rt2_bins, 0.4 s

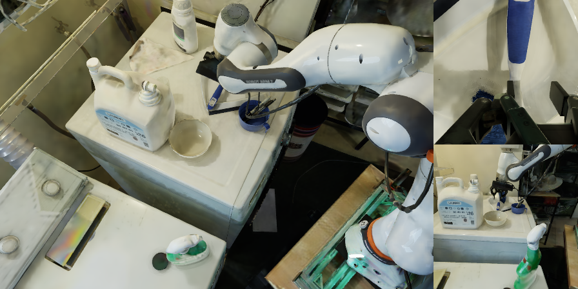R 730 -7 194, 28 -12 -95, 87 44 20, 46. Camera 222 453 969, 35 -30 -89, -65 -76 0

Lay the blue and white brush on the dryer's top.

0 141 130 141 117 140 128 123
